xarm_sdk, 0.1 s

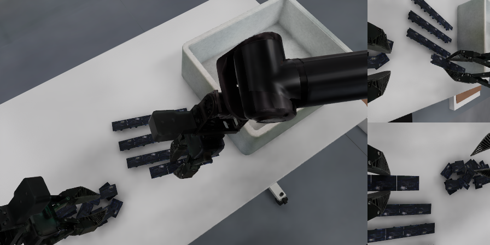R 409 -79 86, 12 40 -91, 96 -30 0, 26. L 421 108 100, -1 -73 -68, -100 2 0, 32. Camera 172 55 834, 38 -25 -89, -55 -84 0
right.set_servo_cartesian([409.1, -78.6, 86.5, -179.8, -24.7, 72.7])
right.set_gripper_position(229)
left.set_servo_cartesian([420.6, 108.2, 99.8, 180.0, -46.9, -90.9])
left.set_gripper_position(285)

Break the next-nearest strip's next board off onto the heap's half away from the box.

right.set_servo_cartesian([409.2, -78.7, 86.5, -179.8, -24.7, 72.7])
right.set_gripper_position(0)
left.set_servo_cartesian([425.5, 74.1, 97.3, 179.9, -46.9, -96.3])
left.set_gripper_position(342)
